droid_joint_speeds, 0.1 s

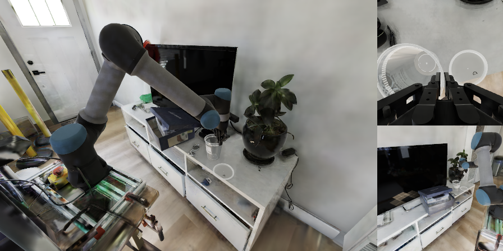R joints -234 -53 96 -133 -90 -20, 445 485 663, 0 0 -100, 83 -56 0, 6. Camera 641 -186 1200, -43 73 -52, 88 48 -5

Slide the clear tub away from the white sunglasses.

[0.00, 0.02, -0.01, -0.01, 0.00, 0.00, 1.00]
